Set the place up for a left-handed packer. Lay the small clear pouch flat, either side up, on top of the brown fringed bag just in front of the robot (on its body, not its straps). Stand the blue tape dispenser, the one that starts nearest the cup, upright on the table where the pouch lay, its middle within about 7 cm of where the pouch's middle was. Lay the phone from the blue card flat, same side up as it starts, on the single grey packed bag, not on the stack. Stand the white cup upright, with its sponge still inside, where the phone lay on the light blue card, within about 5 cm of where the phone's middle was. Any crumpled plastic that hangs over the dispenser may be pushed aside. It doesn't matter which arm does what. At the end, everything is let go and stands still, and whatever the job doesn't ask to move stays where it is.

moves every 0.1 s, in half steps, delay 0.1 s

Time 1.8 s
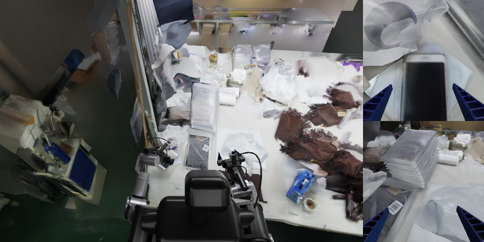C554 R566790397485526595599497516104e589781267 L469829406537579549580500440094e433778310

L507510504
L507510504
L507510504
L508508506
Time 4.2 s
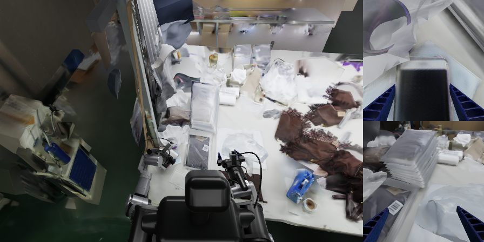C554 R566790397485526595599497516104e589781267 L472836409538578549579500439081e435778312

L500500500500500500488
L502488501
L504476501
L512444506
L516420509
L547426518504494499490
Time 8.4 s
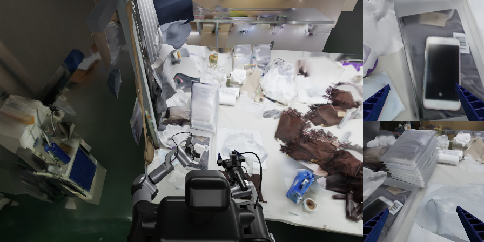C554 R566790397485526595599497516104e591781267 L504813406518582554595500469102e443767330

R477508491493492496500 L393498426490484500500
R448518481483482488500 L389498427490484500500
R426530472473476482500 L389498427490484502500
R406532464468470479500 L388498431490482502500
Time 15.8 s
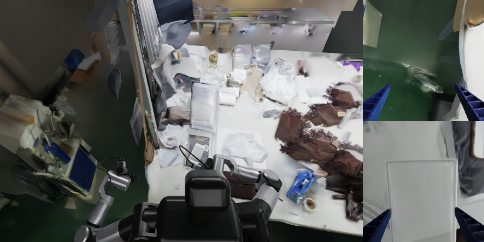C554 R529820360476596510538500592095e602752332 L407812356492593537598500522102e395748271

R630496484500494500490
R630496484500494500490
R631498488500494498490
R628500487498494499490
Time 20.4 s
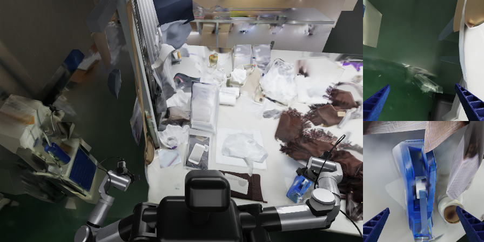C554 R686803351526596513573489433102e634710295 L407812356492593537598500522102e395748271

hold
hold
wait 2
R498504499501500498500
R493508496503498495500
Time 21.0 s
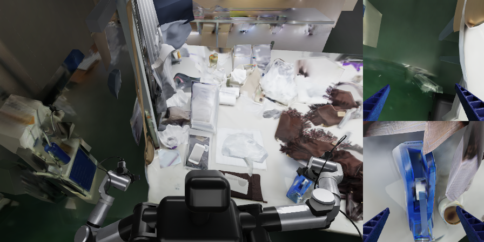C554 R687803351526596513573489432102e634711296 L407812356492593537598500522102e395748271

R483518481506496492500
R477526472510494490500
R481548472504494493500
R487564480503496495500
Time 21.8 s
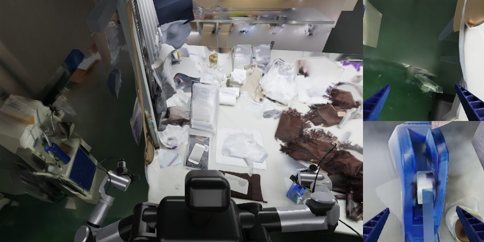C554 R685821349533592522575489434102e635713292 L407812356492593537598500522102e395748271

R514540515
R510530510
R510518506
R505514503
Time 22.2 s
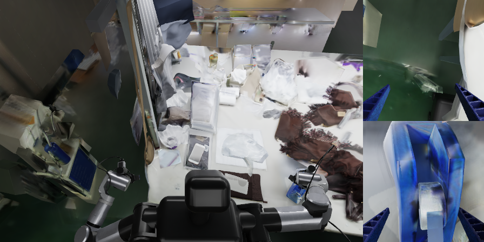C554 R687829352533591523574489434102e635724294 L407812356492593537598500522102e395748271

R502506501500500500463
R500502498500500500463
R501500498500500500476
R498500500500500500486
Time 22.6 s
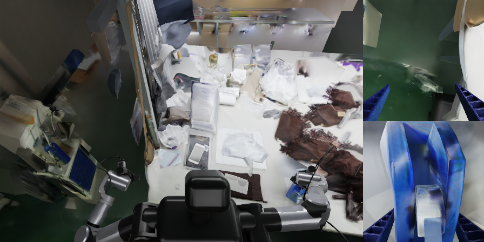C554 R688830351534591523574489434080e635726294 L407812356492593537598500522102e395748271

R499500502500500500486
R499500502500500500486
R496496499
R493494497
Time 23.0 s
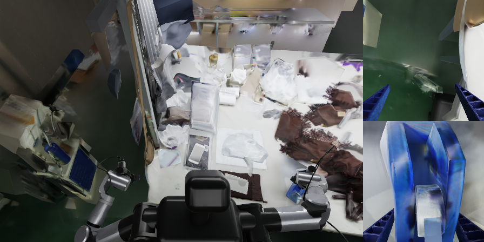C554 R687830351534591522574489434080e635725294 L407812356492593537598500522102e395748271

R480484501
R468474503
R446464515
R429462521
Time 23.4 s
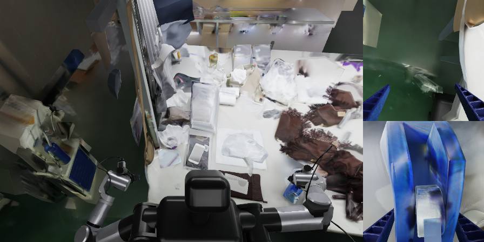C554 R681827351533592522574489433080e635719293 L407812356492593537598500522102e395748271

R434432527
R453402529
R475374541
R475370545
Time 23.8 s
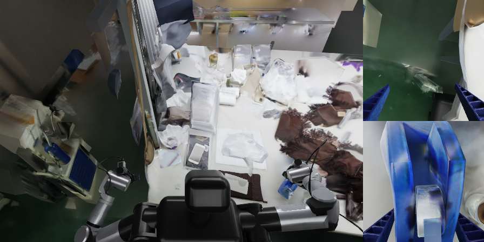C554 R669813355533592521574489434080e634706293 L407812356492593537598500522102e395748271

R470378556501494498490
R458388569503492497490
R436410578504486499490
R424424581504480499490
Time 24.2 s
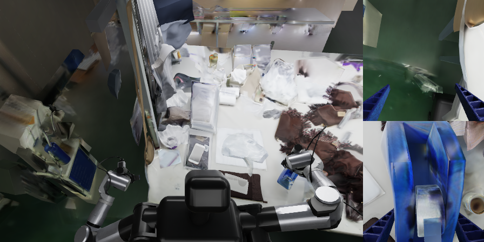C554 R661791365532592522577488437080e632697294 L407812356492593537598500522102e395748271

R399452568504468499490
R385468555506460499490
R373484537504456499490
R372488534504454499490
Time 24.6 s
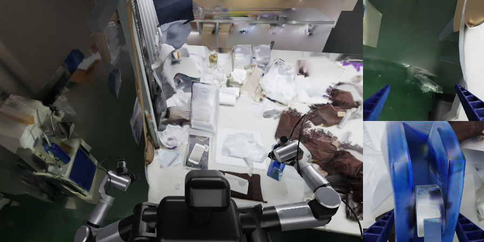C554 R639784376526592529589488456080e633703297 L407812356492593537598500522102e395748271

R368490534504452499490e502556528
R368488534504452499490e499568539
R369488536504454501490
R369488536504454499490
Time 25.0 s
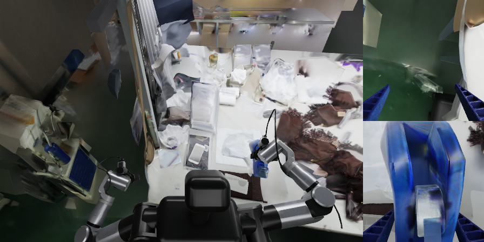C554 R615784380516592535598489484080e633712302 L407812356492593537598500522102e395748271

R368490533504454499490
R368490533504452501490
R371492528504452501490
R372496523504454499490
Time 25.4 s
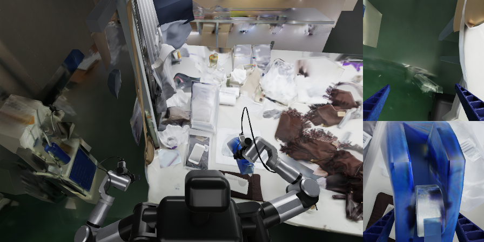C554 R585784386501592539597489523080e627724317 L407812356492593537598500522102e395748271

R374502513504452499490
R375504508504452501490
R378512497502452501490
R379516491502452500490
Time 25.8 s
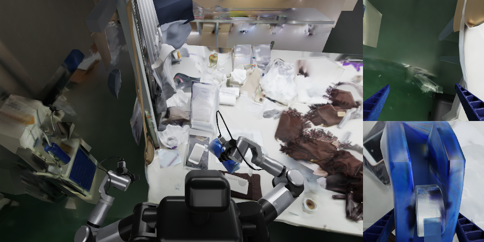C554 R559786387487592537583490555080e617731329 L407812356492593537598500522102e395748271

R381522482502450500490
R382524476504448501490
R383530465502450501490
R384534459502448501490
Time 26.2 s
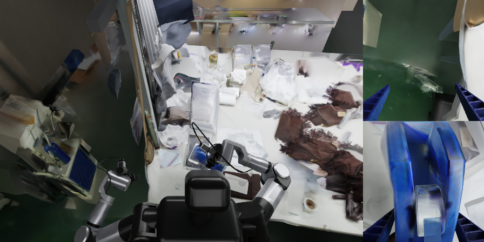C554 R534792381475592530557489581080e606737337 L407812356492593537598500522102e395748271

R385538455502448501490
R388540452502448501490
R390542449500448502490
R393544453502452501490
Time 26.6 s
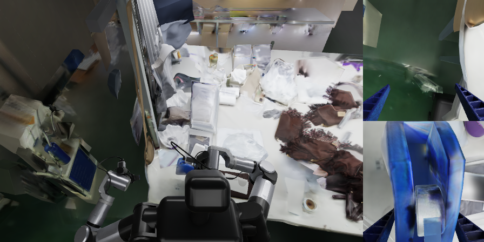C554 R514800371466592519526490596080e595743341 L407812356492593537598500522102e395748271

R411554463502464501490
R429562469500472502490
R459570483500486500490
R475572489
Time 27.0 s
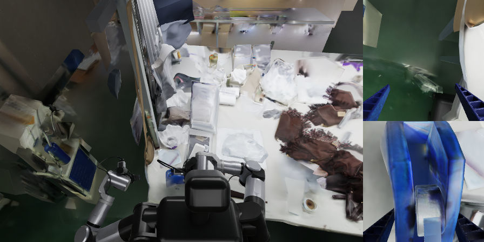C554 R494814362461592508496490599080e582750343 L407812356492593537598500522102e395748271

R487562495
R487548495e489534480
R487528499e493524485
R490516500
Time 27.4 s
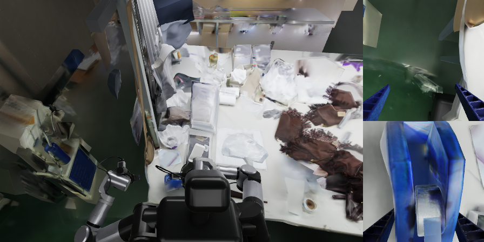C554 R492826360462592508495490599080e579756340 L407812356492593537598500522102e395748271

R493504504
R495498503
R495494503
R495494503
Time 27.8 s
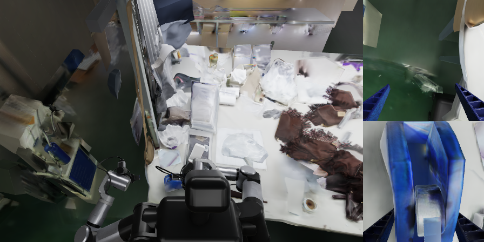C554 R492828360462592508496490599080e578758339 L407812356492593537598500522102e395748271

R493494504
R495494505
R495494503
R497496503
R497498503
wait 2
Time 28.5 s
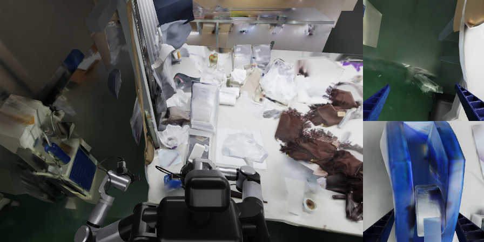C554 R491827360461592508496490599080e578758339 L407812356492593537598500522102e395748271

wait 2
R500504500
R500510500
R501512498
R503514495
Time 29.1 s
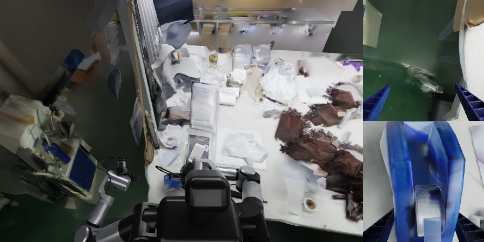C554 R491828361461592509496489599080e578758339 L407812356492593537598500522102e395748271

R501512498
R501510498
R501510496
R501510496
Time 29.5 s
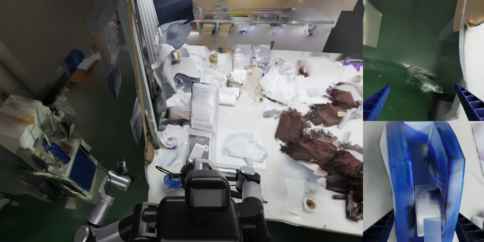C554 R491829361461592509496489599080e578759338 L407812356492593537598500522102e395748271

R503508495500500500524
R500500500500500500524
R500500500500500500517
R502504500
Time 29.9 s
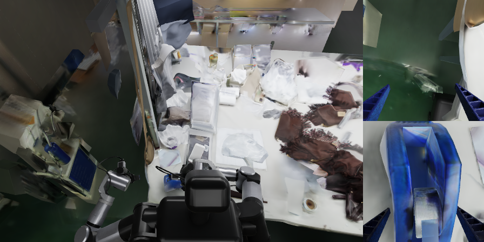C554 R490829361459591509496488599101e578759338 L407812356492593537598500522102e395748271

R507508494
R509510494
R509510494
R509510496
R509510496
R507508496
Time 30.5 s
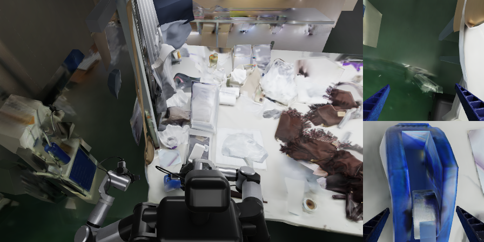C554 R489828362459591510496488599102e578759338 L407812356492593537598500522102e395748271

R505506497
R503504497
hold
hold
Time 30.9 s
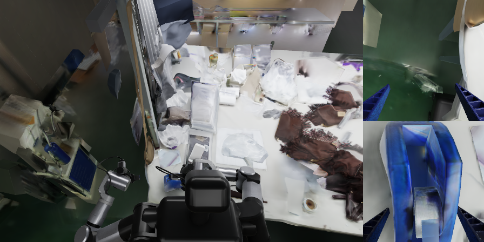C554 R490829361460591509496488599102e578758339 L407812356492593537598500522102e395748271

hold
R500486500
R500474500
R495436503
R497408503
R500388508502502501500
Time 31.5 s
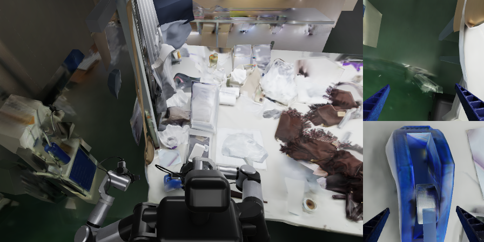C554 R491821361461592508496489599102e579755340 L407812356492593537598500522102e395748271

R509382510502506501500
R546410520501524504500
R583440530501540506500
R610468532499550504500e585500470
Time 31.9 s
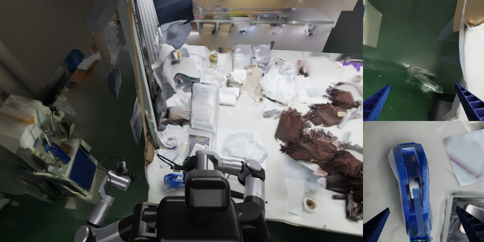C554 R498802364461591514510489599102e584748343 L407812356492593537598500522102e395748271

R616474531499554504500e586500462
R622478531499556504500
R621476534499556504500
R621476534499556504500
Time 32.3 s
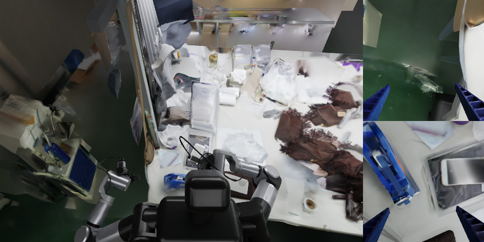C554 R520797370466591525543491590102e600747337 L407812356492593537598500522102e395748271

R623476533499556504500
R624480529499556502500
R623482525499556502500
R621486517500556502500
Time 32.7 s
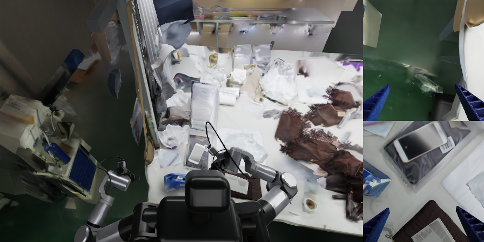C554 R549793377479590537580494560102e616741325 L407812356492593537598500522102e395748271

R620488513502556501500e553460445
R618490506504554499500e548458442
R618492497504552499500
R617496490506552499500
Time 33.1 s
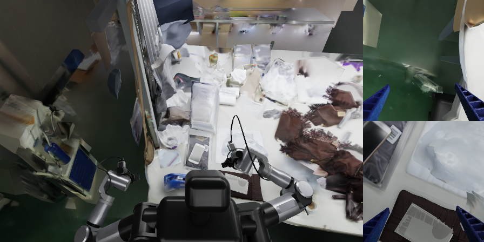C554 R574791379495590544597494523102e627733314 L407812356492593537598500522102e395748271

R618500485507552496500
R616504477507552496500
R616504471509552496500
R617508463511550493500
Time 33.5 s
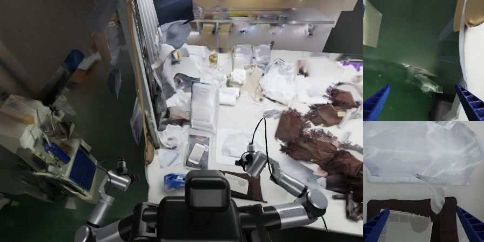C554 R599791375515587546598492483102e633725300 L407812356492593537598500522102e395748271

R613512455511548493500e512470436
R613516445508548492500e508488437
R612518441510550491500
R612520435510548490500
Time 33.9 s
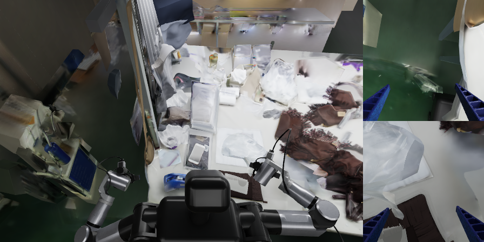C554 R623793366536582544585490448102e636720287 L407812356492593537598500522102e395748271

R611522431510548490500
R612520433512550489500
R612520433512550489500
R611520431512550489500
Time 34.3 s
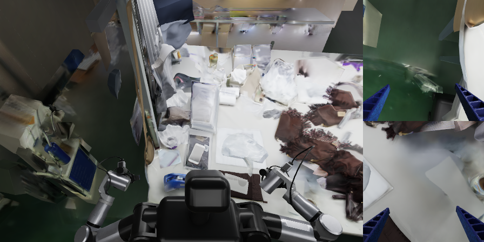C554 R643797354554576535564490424102e635724276 L407812356492593537598500522102e395748271

R613522431512550489500e486544458
R613522431510550490500e484546467
R611520431512550491500
R609520438512546491500
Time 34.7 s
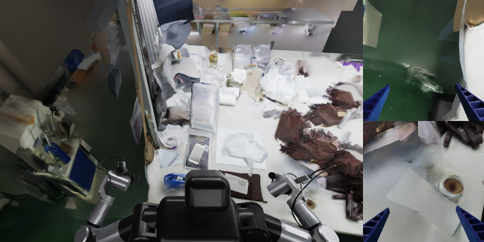C554 R669802338571568516528494404102e632733267 L407812356492593537598500522102e395748271

R607526438510544491500
R587532451506530492500
R572538463503516495500
R551536474502506500500
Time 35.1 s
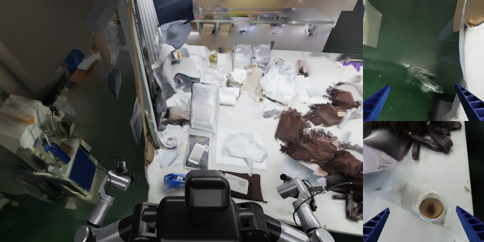C554 R689808327577563501503499400102e630738266 L407812356492593537598500522102e395748271

R539530481
R524520486e492516494
R516514490e493514496
R508504500
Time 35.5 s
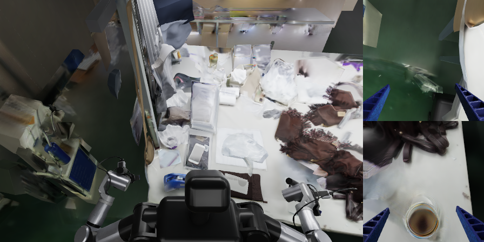C554 R696813322577564500501499400102e629740265 L407812356492593537598500522102e395748271

R503498503
R501498504
R501498504
R499498504
R499498504
hold
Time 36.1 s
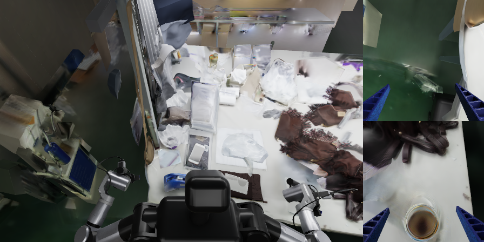C554 R697814322577564500501499400102e629741265 L407812356492593537598500522102e395748271

hold
hold
R500514500
R498528500
R496558499
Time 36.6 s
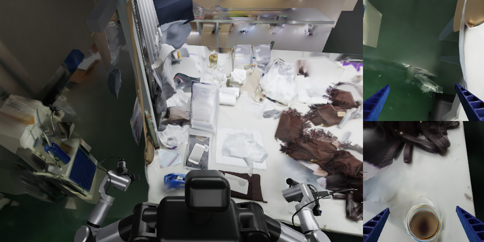C554 R697814323578563501501500400102e629742265 L407812356492593537598500522102e395748271

R496576501498500499500
R496572499
R498558500
R502536500
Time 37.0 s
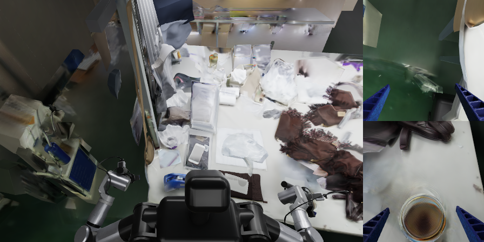C554 R696827323578563500501499400102e626750268 L407812356492593537598500522102e395748271

R499524496
R500510500500500500460
R500504498500500500460
R500500500500500500467
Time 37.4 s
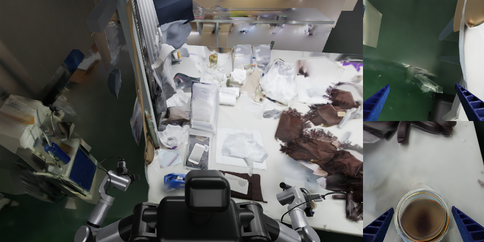C554 R696832323578563500501499400080e625753270 L407812356492593537598500522102e395748271

R500500500500500500486
R500502500500500500489
R500502500500500500489
R496488501500500500489
R494474501
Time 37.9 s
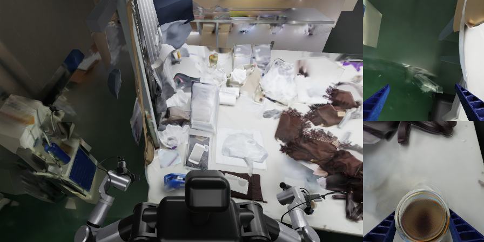C554 R696832323578563500501499400068e625752269 L407812356492593537598500522102e395748271

R488440511500498500490
R480418521500496500490
R466416557502480500490
R452426585500466500490
